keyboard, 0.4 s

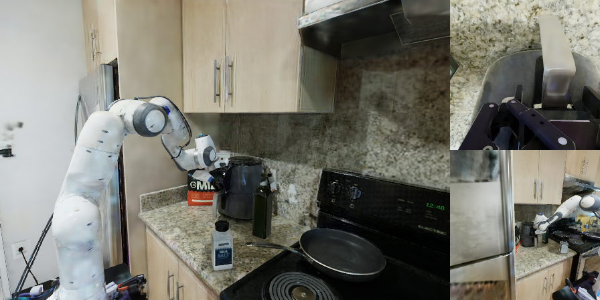R -10 419 1163, 29 93 22, -63 1 78, 77. Camera 569, 0 15 99, 100 -1 0

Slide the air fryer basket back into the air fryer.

> z7
